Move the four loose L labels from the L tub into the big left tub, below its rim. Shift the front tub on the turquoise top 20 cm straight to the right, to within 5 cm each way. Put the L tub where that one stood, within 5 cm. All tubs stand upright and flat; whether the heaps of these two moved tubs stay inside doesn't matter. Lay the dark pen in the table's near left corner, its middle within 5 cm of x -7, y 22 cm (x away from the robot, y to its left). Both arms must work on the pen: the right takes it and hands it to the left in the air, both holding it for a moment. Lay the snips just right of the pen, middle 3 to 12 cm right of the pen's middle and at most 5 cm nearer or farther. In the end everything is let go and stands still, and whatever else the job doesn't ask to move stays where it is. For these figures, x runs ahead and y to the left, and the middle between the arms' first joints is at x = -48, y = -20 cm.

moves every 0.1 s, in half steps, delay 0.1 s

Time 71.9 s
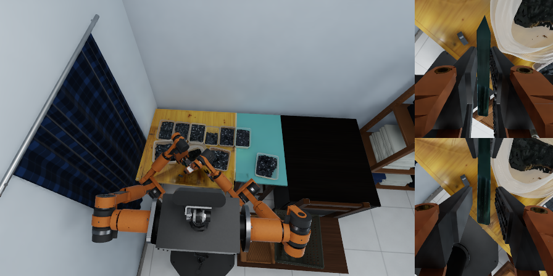C562 R475844375479594526578500562028e550804319 L465845385503600496577500564013e421805341

hold
hold
hold
R515490483500498500500
R532480466
R569506489495480488500
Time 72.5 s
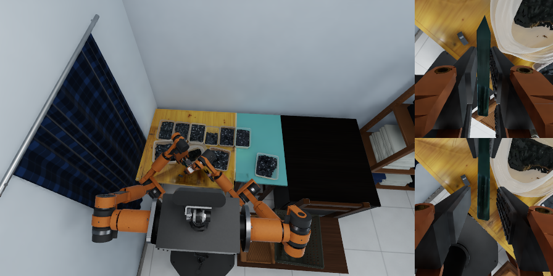C562 R476841373479594527578500562028e552804320 L465846385503600496577500564013e421805341

R600532519493462478500e580492563
R615546542492458474500e593482574
R616552550492454472500
R614554551492454472500
R611552549492454472500
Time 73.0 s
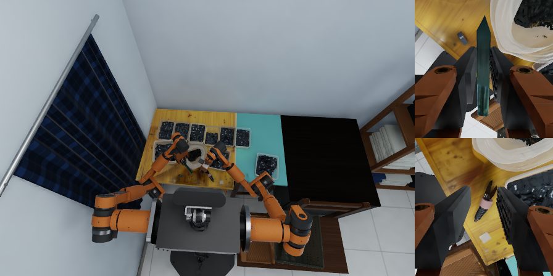C562 R505853380493599513544491589028e570802331 L465846385503600496577500564013e420805341

R587556538493466478505
R562562528495478484505
R531552514497488492500
R510540505
R502520500
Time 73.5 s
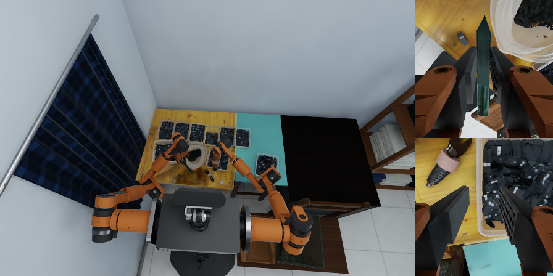C562 R518866387502600509525491596031e578800336 L465846385503600496577500564013e420805341

R502506498
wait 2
L498500500e500500500
L494500504500504500490e500500498
L487502509500508498490e498502496
L479504513502508498490e496506494
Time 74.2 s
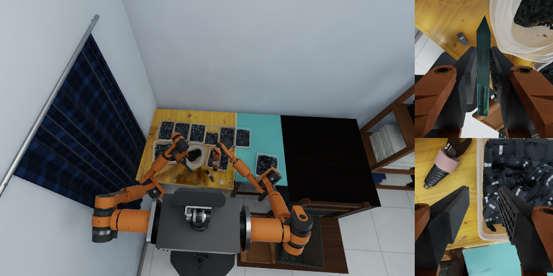C562 R519867387503600509525491596031e578801335 L464845386504600496579499561013e420805340

L471504518502510498490e493506492
L463506518502512498490e493508490
L457506521502514498490e493508488
L449508519502516498490e493510486
L443510520502516498490e491510485
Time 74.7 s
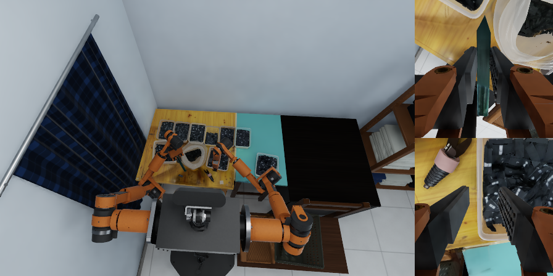C562 R519867387503600509525491596031e578801335 L456847391505600497586497551013e419807338

L437514516502516500490e491512485
L433514514504518500490e491512483
L429516511502518500490e491512481
L424518505502518502490e491512483
L422518501502518502490e491512481
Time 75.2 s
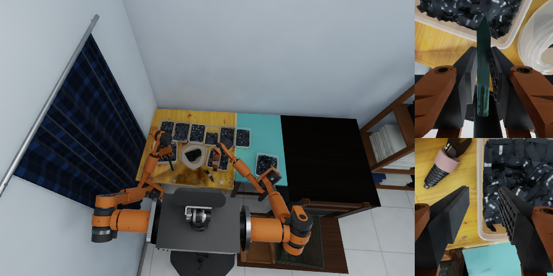C562 R519867387503600509525491596031e578801335 L436851395505600498594495533013e417810334

L420518495500518502490e493510482
L421518491498518502490e493510484
L425518487498518502490e493508484
L427518485498516504490e493510482
L431518481498514504490e495508482
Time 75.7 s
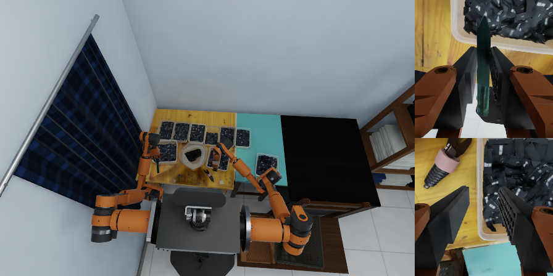C562 R519867387503600509525491596031e578801335 L416856393503600497599497515013e415812329

L437516480498512502490e495508484
L445514480498512502490e495506486
L453510479498510502490e497506488
L463508482498508502490e497504492
L473506488498506502490e498502496
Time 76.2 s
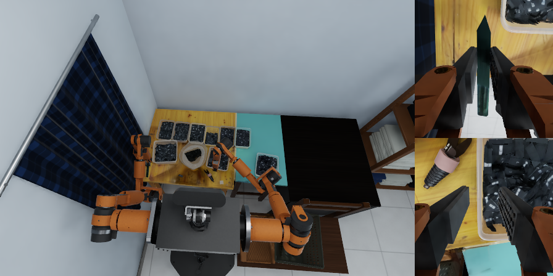C562 R519867387503600509525491596031e578801335 L403859388501600495600500503013e414814326

L486504493e498500498
L494502496e500500500
hold
hold
hold
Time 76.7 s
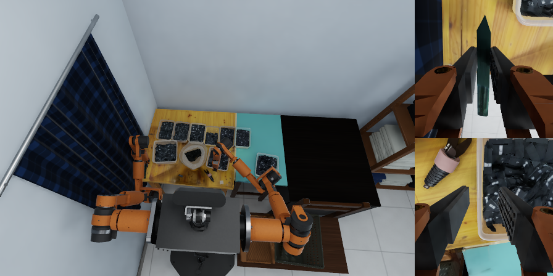C562 R519867387503600509525491596031e578801335 L401860387500600495600500502013e413815324

hold
L500520500
L500540500
L502564498
L500578498498500498490e474516472
L500572496e468514476
L498558496
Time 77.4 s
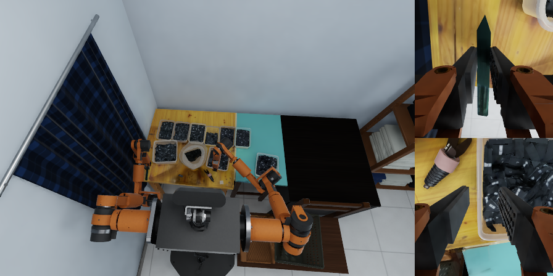C562 R519867387503600509525491596031e578801335 L400875387500600495600500503013e411817320

L500540498
L500528498
L500514500500500500514
L500504500500500500514e482502497
L500500500500500500513e482502499
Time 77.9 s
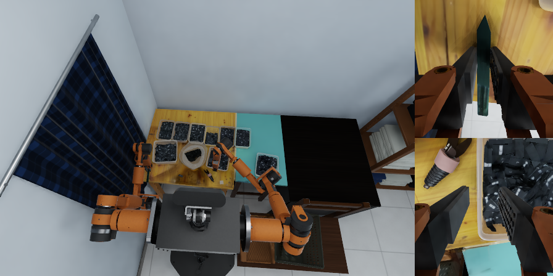C562 R519867387503600509525491596031e578801335 L401881387501600495600499503017e409818317

hold
hold
hold
hold
hold
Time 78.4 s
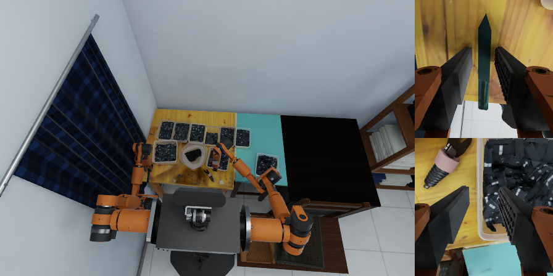C562 R519867387503600509525491596031e578801335 L400881386501600494600500503024e407818318

R502522500 L502472500
R506542502 L502446498
R504542500 L514430495
R502534502 L527422488
R502518502500502500468 L525438488
R500506500500502500468 L519458491e497496510
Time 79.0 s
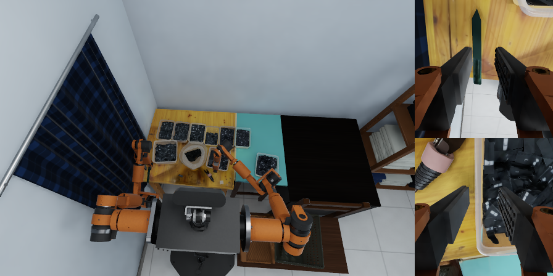C562 R520875387502600509525491596026e579803333 L404866385501600494600499502024e409817320

R500500500500500500479 L510480495e488500505
L500494500
hold
hold
hold
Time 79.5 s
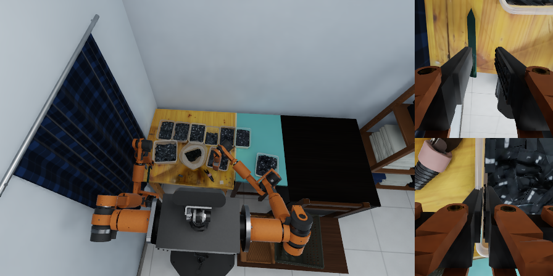C562 R520876387503600509525491596002e580803333 L406862384501600495600500503024e409817321

R510486495
R521472491
R547474485
R567480478
R586494472
R592500472
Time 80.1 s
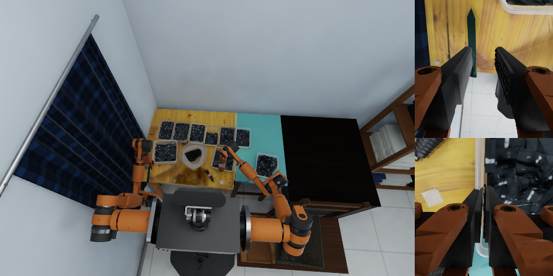C562 R531870383503600509525490596002e589805331 L406862384501600494600500503024e409817321

R592504472
R588504472
R567518482
R547530489
R528528494
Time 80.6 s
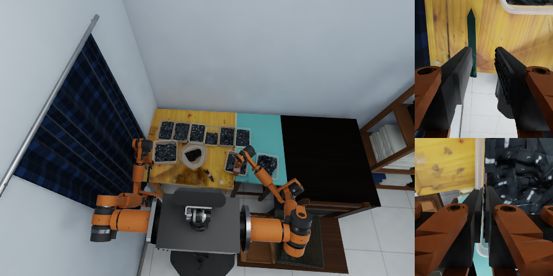C562 R552874377503600509525491596002e607808323 L406862384501600494600500503024e409817321

R516524497
R506512500500500500525
R502502500500500500525
R502500500500500500520
hold
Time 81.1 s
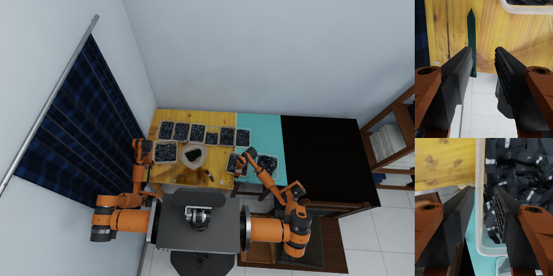C562 R554876377502600509525490596025e609809321 L406862384501600494600500503024e410817321

hold
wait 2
R498476498 L528496494
R498454494 L555494488
R503434490 L595488482
R509424487 L621484476
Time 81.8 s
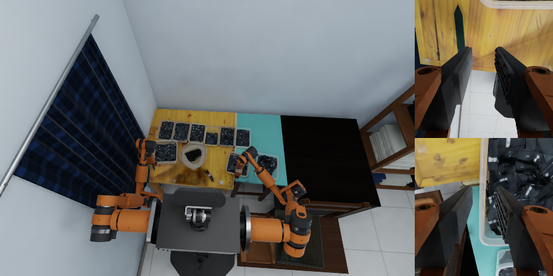C562 R554868375503600509525491596025e610808322 L416861382500600494600500503024e416816320

R523424478 L635484475500498500500e559496488
R534428470 L639486475500496500500e551494491
R540434469 L637490479500494500500
R538436469 L639492483502488500500
R529452478 L641496487502482500509e560482496
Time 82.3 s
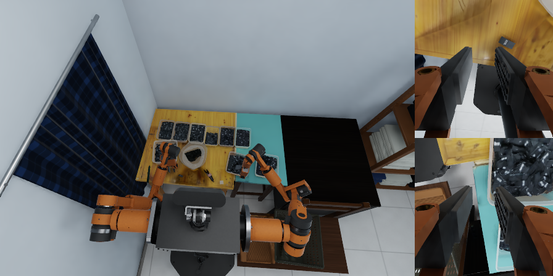C562 R561851368503600509525491596025e615805324 L449858377500600495600500509024e431814318

R519468485 L642500491502478500509e523484520
R509486491 L636506499502472502513
R502496500 L637510505504466502509
L637514507504462502513e506464568
L635516509504462502509e508450584
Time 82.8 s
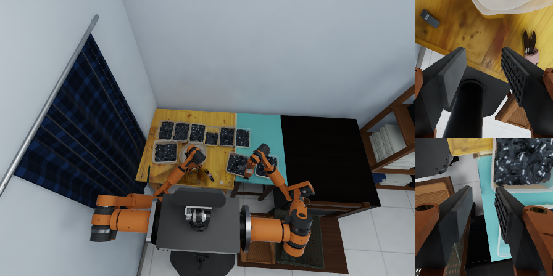C562 R564845366503600509525491596025e617804324 L490860375501600497591500542041e441808325

L601538509504476502509
L573558505504486500505
L542552501500492500500
L520540501e499488516
L506520500
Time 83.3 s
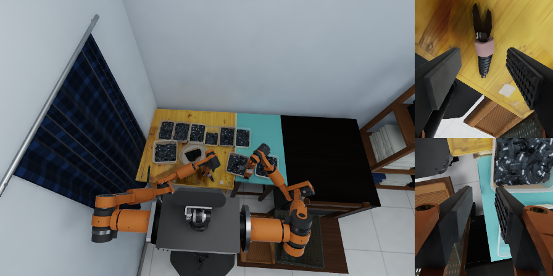C562 R564845366503600509525491596025e617804324 L508871377501600499584500554048e443800336

L502504500
hold
hold
L496524498500496500500
L494546496500494500500
L494548496
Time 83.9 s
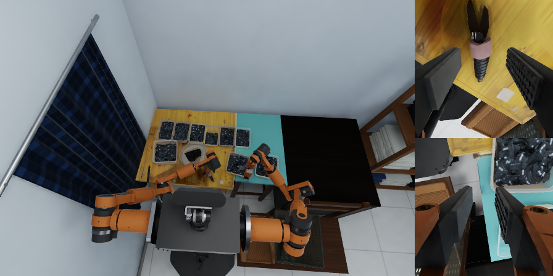C562 R564845366503600509525491596025e617804324 L508876376501600499583500555048e443800336

L498540500
L500520500500500500460
L500504500500500500460
L500500500502500500462
L500500500502500500473
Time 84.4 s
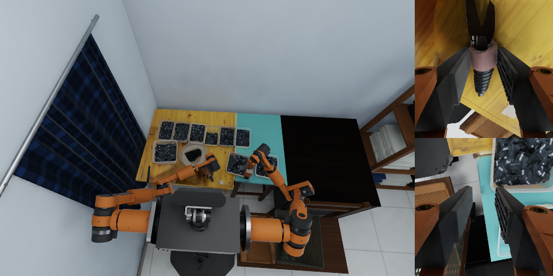C562 R564845366503600509525491596025e617804324 L507882376500600499583500556028e442801335

L500500500500500500473e497496508
L500500500500500500473e497496508
hold
hold
hold
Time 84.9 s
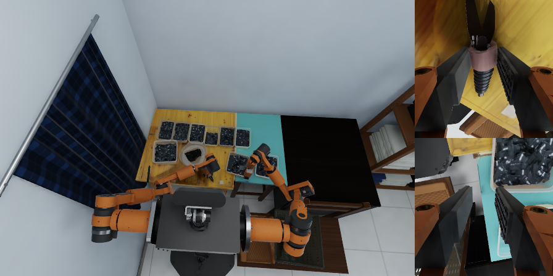C562 R564845366503600509525491596025e617804324 L507881376500600499583500556028e441801336

hold
L498474500
L498448500
L487418487500510500490
L476396474500518500490
L472404468500524500490
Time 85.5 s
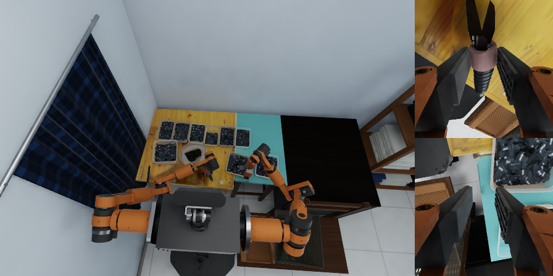C562 R564845366503600509525491596025e617804324 L505868374500600499585500552028e440801337

L468420466500526500490
L474444474500518500490
L483464483500512500490
L491484493500506500490
L498496498
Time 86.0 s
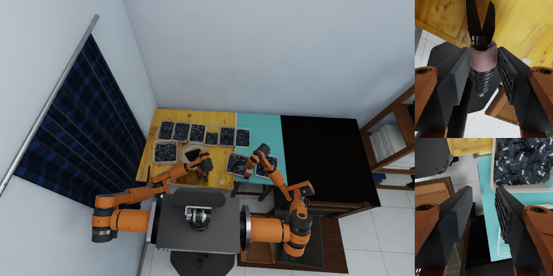C562 R564845366503600509525491596025e617804324 L499852368500600499593500537028e436802338

hold
hold
L496500502e498502500
L485498511500502498490e494506494
L469498522498504494490e485516487
L452502531498502494490e479522481
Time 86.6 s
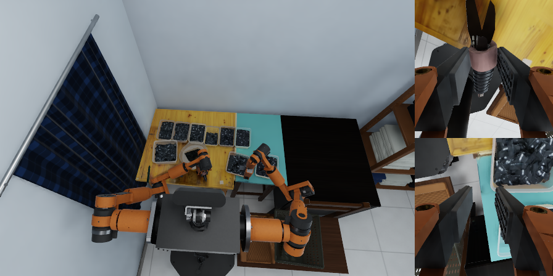C562 R564845366503600509525491596025e617804324 L496851370503600499594498534028e434804337

L434504538500502494490e472528474
L413508542502502494490e466532468
L392512539502500494490e461534462
L372516535e461534458
L357520525e463532456
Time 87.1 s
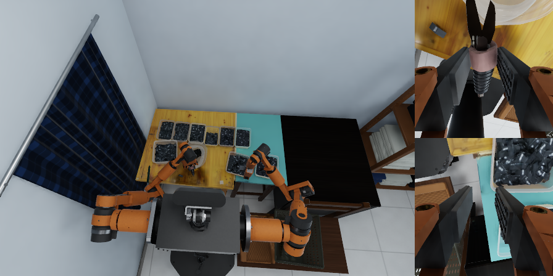C562 R564845366503600509525491596025e617804324 L475853379507600499595493532028e427810330

L349522514500494502490e463530454
L346522500500492506490e465528454
L351518488501494508490e469524456
L362516479501494508490e471520460
L384512476498494506490e478516465
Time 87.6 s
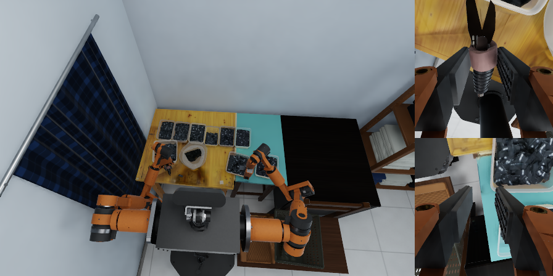C562 R564845366503600509525491596025e617804324 L436858381504600500594496534028e418817319

L414508478498496506490e484510475
L449504485e489506485
L482502495e496502494
hold
hold
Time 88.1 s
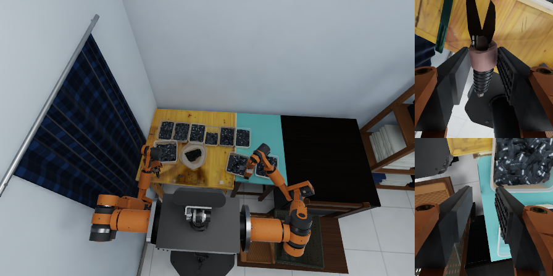C562 R564845366503600509525491596025e617804324 L420859377500600500593500536028e414820313

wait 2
L498520500
L498540500
L500564496
L500578498e468512468
L498572496e464510474
